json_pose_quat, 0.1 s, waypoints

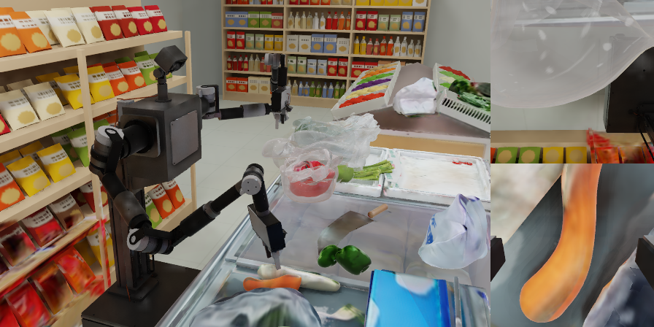R 669 -439 117, 16 13 -98, 65 -76 1, 62. L 424 430 292, -3 2 -100, -1 -100 -2, 82. Base. Camera 1030 -1633 877, -33 88 -34, 94 35 0
{"right": {"position": [0.669, -0.439, 0.117], "rotation": [0.033, -0.932, -0.346, -0.099], "gripper": 0.062}, "left": {"position": [0.424, 0.430, 0.292], "rotation": [0.008, -1.000, 0.006, 0.015], "gripper": 0.082}, "base": [0.000, 0.000, 0.000]}

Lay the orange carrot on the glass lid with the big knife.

{"right": {"position": [0.669, -0.439, 0.115], "rotation": [0.035, -0.931, -0.350, -0.101]}, "base": [-0.001, 0.000, 0.001]}
